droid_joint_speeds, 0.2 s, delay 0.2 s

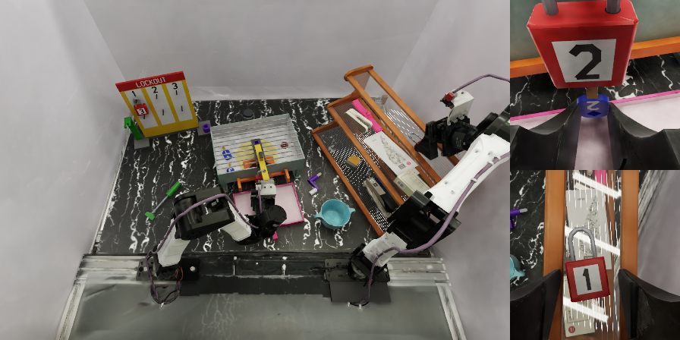R joints -49 92 110 -84 -47 -63, 286 -471 318, 73 28 -62, 40 -91 7, 63. L joints -70 119 44 50 -72 -22, 277 -1 40, 99 6 -13, 6 -100 -3, 27. Camera -192 2 962, 51 2 -86, 1 -100 -2

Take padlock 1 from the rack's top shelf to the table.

[0.00, 0.02, 0.02, -0.03, 0.00, 0.03, 0.44, 0.00, 0.00, 0.00, 0.00, 0.00, 0.00, 1.00]
